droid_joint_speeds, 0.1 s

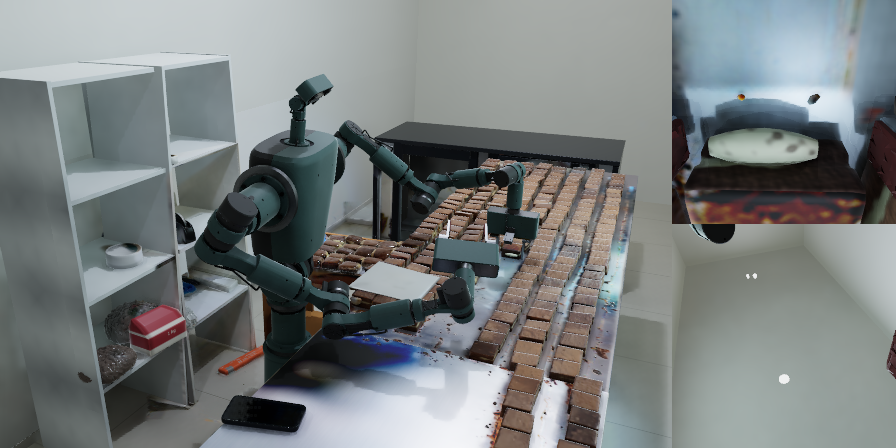R joints 150 -114 99 53 89 -82 -71, 548 0 244, -11 92 38, -99 -14 5, 81. L joints -146 -80 125 -68 -28 109 71, 648 415 23, 1 9 -100, -99 14 0, 68. Base. Camera 698 -1524 800, -29 89 -34, 95 31 0

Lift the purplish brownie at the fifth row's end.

[0.00, 0.00, 0.00, 0.00, 0.00, 0.00, 0.00, 0.07, 0.00, 0.04, -0.02, 0.07, -0.01, -0.03, 0.10, 0.21, 0.000, 0.000, 0.00]
